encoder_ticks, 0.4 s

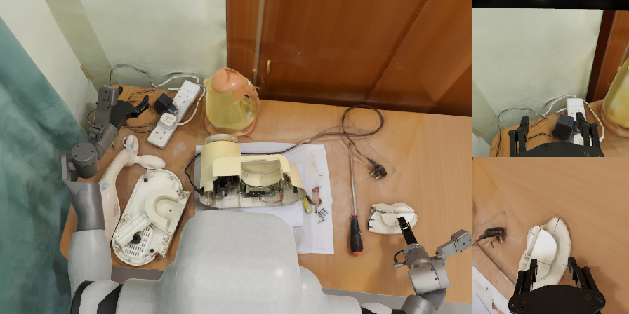R joints -33 10 35 -108 83 42 -30, 298 -462 55, 63 -11 -77, -71 -47 -52, 48. L joints -4 21 -13 -92 -10 25 -30, 571 340 210, 93 -23 -29, -25 -97 -3, 72. Camera -10 8 1265, 37 2 -93, 9 -100 1
1674,2165,2447,817,2997,2520,1708,48,2008,2281,1898,996,1933,2332,1709,72

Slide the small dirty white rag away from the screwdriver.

1574,2100,2472,625,3078,2527,1605,72,2008,2281,1898,996,1933,2332,1709,72
